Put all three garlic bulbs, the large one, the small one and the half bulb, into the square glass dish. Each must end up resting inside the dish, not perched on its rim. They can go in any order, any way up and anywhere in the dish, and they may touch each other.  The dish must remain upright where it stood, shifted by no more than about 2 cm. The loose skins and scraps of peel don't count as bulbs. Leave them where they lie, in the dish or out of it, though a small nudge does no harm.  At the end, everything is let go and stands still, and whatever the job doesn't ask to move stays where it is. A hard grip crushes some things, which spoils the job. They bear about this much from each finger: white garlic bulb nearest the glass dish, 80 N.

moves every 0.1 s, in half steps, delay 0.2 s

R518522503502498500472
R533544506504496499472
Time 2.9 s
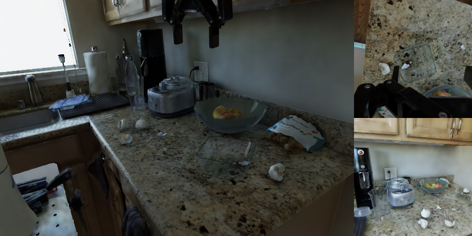C521 R509508368502599512429493570087e395424322

R551564512506494499475
R560576516508492500485
R566580519510492500494
R568578519511492498500
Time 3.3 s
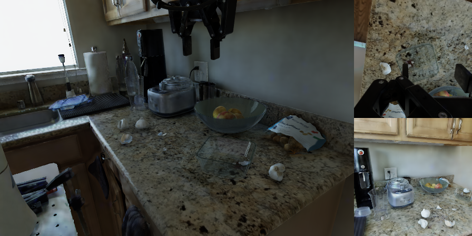C521 R512514368503599512428493569062e399424324

R570576520511492498500
R572572520509492498500
R573568520509492498500
R576568519509492498500
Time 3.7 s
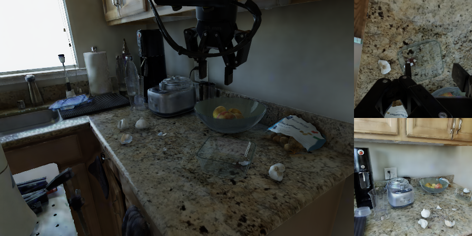C521 R521528370502599517425490566060e411423331

R578568519509492498500
R580570518509492498500
R582572518509492498500
R582572518507492495500
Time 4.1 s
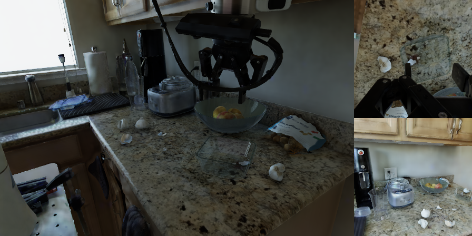C521 R529539372501598521423488563060e422424338

R582572516507492495500
R582574516507492495500
R583574514507492495500
R586574510507492495500
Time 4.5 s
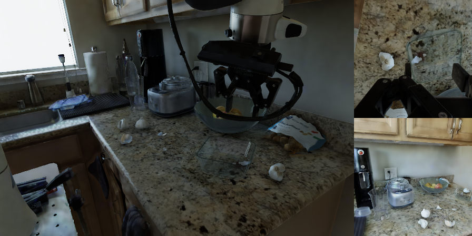C521 R536548374501597524421486560060e432428346

R586574510507492495500
R585574512509492496500
R585574514509494496500
R584574516509494496500
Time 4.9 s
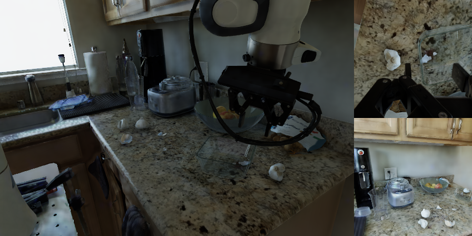C521 R546561376500596527419485556060e445435353

R566554515507494495500
R562548514507494495500
R558540515509496496500
R556536515509496496500
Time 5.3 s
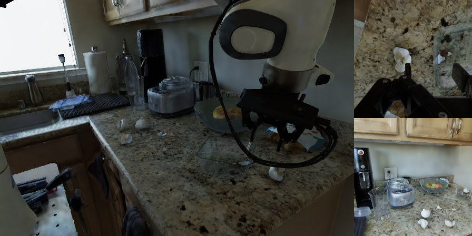C521 R553571377500596528417484554060e455443357

R549528511509496498500
R543524510509496498500
R539520512509496498500
R534516513509498498500
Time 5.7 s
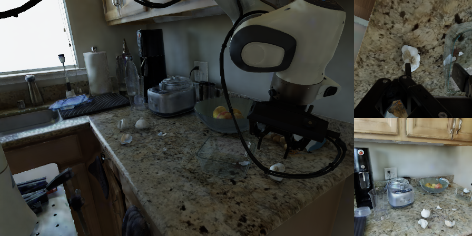C521 R558576378500596530416484552060e459447358

R530514512509498498500
R528512512509498498500
R528512512508498500500
R528512512508498500500
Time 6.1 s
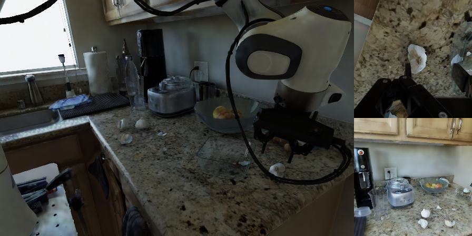C521 R561579378501595530416484552060e462451359

R526508511508498500500
R520504510508498500500
R517500509508498500500
R515496509508498500500
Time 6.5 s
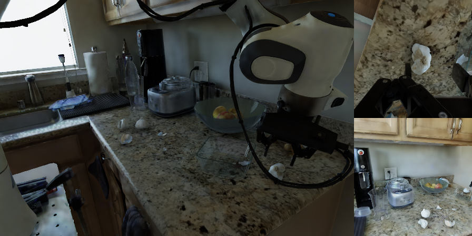C521 R563581378501595530416484551060e464453359

R513494509508498500500
R512494511508498500500
R511494506506498499500
R507498503
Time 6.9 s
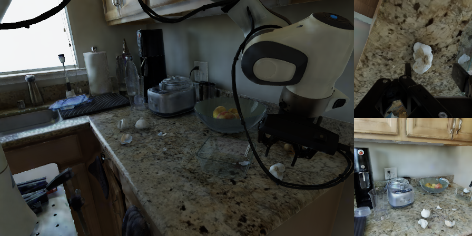C521 R563581379500595532415484551060e465454359

hold
hold
hold
hold
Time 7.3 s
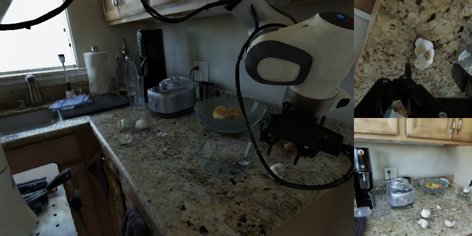C521 R565581379501594534415483550060e466454358

hold
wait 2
R500522508500504500500
R503546517500508502500
R504566523498510502500
